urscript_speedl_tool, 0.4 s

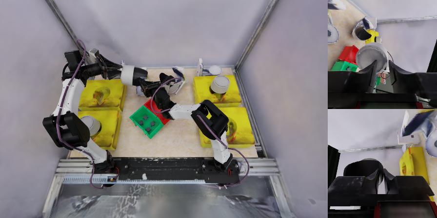R -147 623 534, -46 -5 89, -13 99 -1, 14. L -243 522 535, 82 21 54, 25 -97 1, 34. Camera 857, -3 87 49, 100 3 0

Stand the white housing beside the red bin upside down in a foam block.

speedl(in_tool([0.001, 0.001, 0.000, 0.00, 0.00, 0.00]), a=5) # right
rq_move(254) # right
speedl(in_tool([0.001, 0.000, 0.000, 0.00, 0.00, 0.00]), a=5) # left
rq_move(150) # left
